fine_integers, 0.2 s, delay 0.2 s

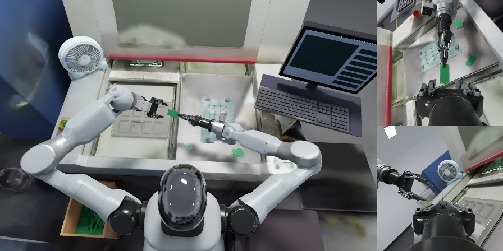R 513 51 265, 34 94 -8, 69 -31 -65, 2. L 507 116 308, 31 -52 -79, -83 26 -50, 54. Camera -104 -18 1301, 47 1 -88, 4 -100 1
51291,5121,26546,-16802,-4309,-9086,196,50723,11556,30797,16043,-24790,10005,5358

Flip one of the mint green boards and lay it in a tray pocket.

51604,4979,26322,-14950,-11880,-14978,0,51219,12141,30379,15228,-24062,10496,5458
